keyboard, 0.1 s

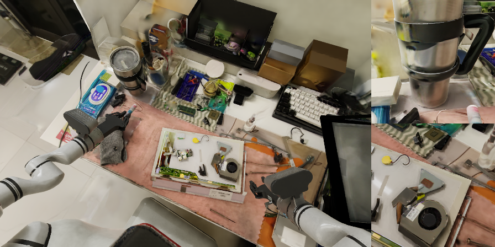R 240 672 72, -14 88 45, 95 0 31, 35. L -229 709 329, 47 49 74, 84 0 -53, 15. Camera 752, 0 92 38, 100 0 0

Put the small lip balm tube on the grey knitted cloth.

L> a4 s5 x10
